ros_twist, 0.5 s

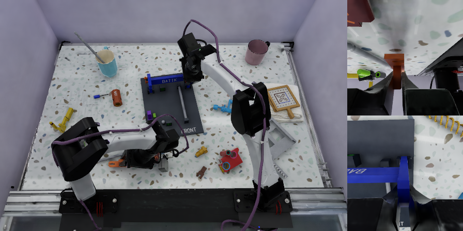R 468 -61 82, 45 8 -89, 15 -99 -1, 12. L 133 189 43, -1 43 -90, -100 0 1, 12. Camera -168 10 949, 48 0 -88, -1 -100 0

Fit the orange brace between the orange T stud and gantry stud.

right_twist: {linear: {x: 0.000, y: 0.000, z: 0.000}, angular: {x: 0.00, y: 0.00, z: 0.00}}
right_gripper: {position: 0.000}
left_twist: {linear: {x: 0.157, y: -0.011, z: 0.095}, angular: {x: -0.64, y: -0.12, z: 0.08}}
left_gripper: {position: 0.000}
